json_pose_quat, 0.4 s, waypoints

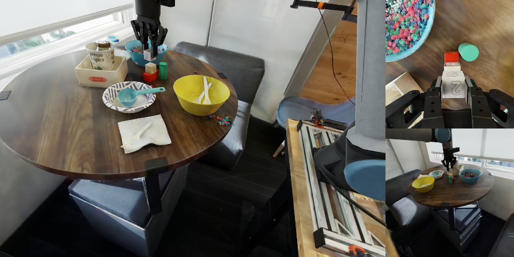R 708 -76 110, 0 0 -100, -98 19 0, 27. Camera 379 510 357, 17 -73 -67, -94 -32 11
{"arm": {"position": [0.708, -0.076, 0.110], "rotation": [0.001, 0.635, -0.772, 0.000], "gripper": 0.027}}

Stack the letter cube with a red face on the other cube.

{"arm": {"position": [0.709, -0.078, 0.092], "rotation": [0.001, 0.637, -0.771, 0.002], "gripper": 0.000}}
